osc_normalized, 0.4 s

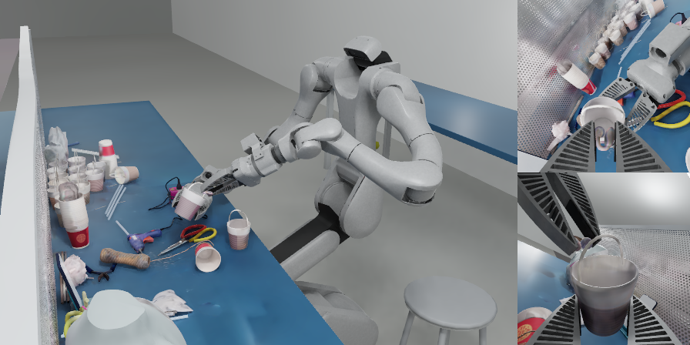R 343 10 154, 53 85 9, 72 -50 48, 66. L 280 35 216, 66 -54 -52, -74 -33 -59, 26. Base. Camera 773 1458 818, -39 -85 -34, -91 42 0

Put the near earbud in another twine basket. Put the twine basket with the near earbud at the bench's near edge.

[0.000, 0.000, 0.000, 0.000, 0.000, 0.000, -0.05, 0.057, -0.043, -0.034, 0.000, 0.000, 0.000, 0.61, 0.000, 0.000, 0.000]
